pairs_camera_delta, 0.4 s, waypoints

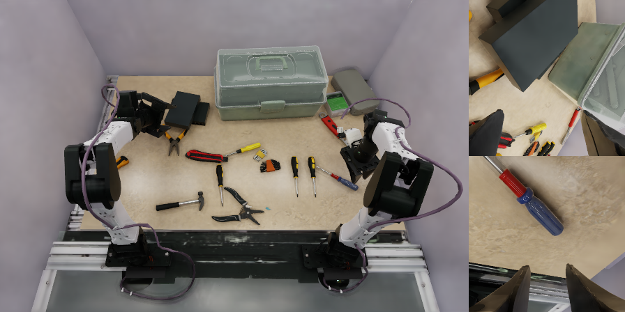R 421 69 975, 0 49 87, 94 -30 17, 36. L -235 -142 1039, 31 -29 90, 34 -85 -39, 82. Camera 975, 1 -48 -88

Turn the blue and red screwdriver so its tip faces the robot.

R: position x=-1 y=-2 z=+2 rotation rx=-0.1 ry=+21.4 rz=+39.2 grip=+1 | L: position x=+0 y=+0 z=+0 rotation rx=+0.3 ry=-0.1 rz=+0.0 grip=+1
